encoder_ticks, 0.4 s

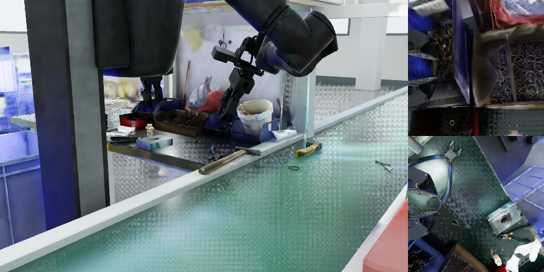R joints -26 -46 45 -113 23 -7 72, 340 -53 123, -3 52 -86, 62 68 38, 24. L joints -51 61 -67 -84 -23 18 -63, 515 439 82, 21 12 -97, -97 15 -19, 29. Camera -711 -795 364, 77 60 -24, 61 -79 0
1757,1530,2562,759,2305,1964,2870,24,1467,2742,1288,1093,1787,2255,1328,29

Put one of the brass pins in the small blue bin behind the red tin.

1748,1543,2575,751,2301,1991,2871,0,1467,2742,1288,1093,1787,2255,1328,0
